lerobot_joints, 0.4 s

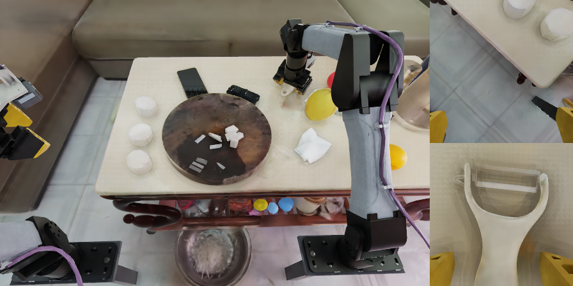R joints 6 143 121 -52 15 44, 546 -298 15, 29 -23 -93, -65 -76 -1, 62. L joints 34 74 65 -75 28 78, 225 370 173, 34 -34 -88, -71 -70 0, 85. Camera -77 -4 549, 58 -2 -82, -3 -100 1
{"right_j1.pos": 5.9, "right_j2.pos": 142.8, "right_j3.pos": 120.6, "right_j4.pos": -51.7, "right_j5.pos": 15.1, "right_j6.pos": 44.0, "right_grip.pos": 66, "left_j1.pos": 34.3, "left_j2.pos": 74.0, "left_j3.pos": 64.8, "left_j4.pos": -75.2, "left_j5.pos": 27.9, "left_j6.pos": 78.1, "left_grip.pos": 91}

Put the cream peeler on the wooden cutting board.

{"right_j1.pos": 5.9, "right_j2.pos": 142.8, "right_j3.pos": 121.0, "right_j4.pos": -51.7, "right_j5.pos": 15.0, "right_j6.pos": 44.0, "right_grip.pos": 0, "left_j1.pos": 34.3, "left_j2.pos": 74.0, "left_j3.pos": 64.8, "left_j4.pos": -75.2, "left_j5.pos": 27.9, "left_j6.pos": 78.1, "left_grip.pos": 92}
